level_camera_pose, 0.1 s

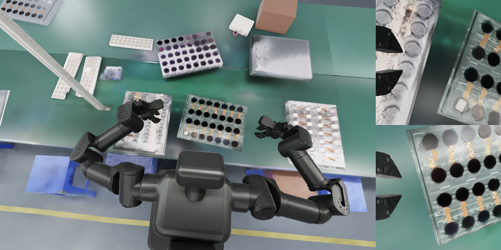R 440 1073 308, -22 95 21, 48 -9 87, 28. L -175 1071 399, 25 95 16, 18 12 -98, 29. Camera 1177, 1 95 31, 100 -1 0
R610768327478595521548491587028 L456768350525595516518512402029

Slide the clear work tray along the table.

R607771331483598514538493592000 L467770355519598510505509401000
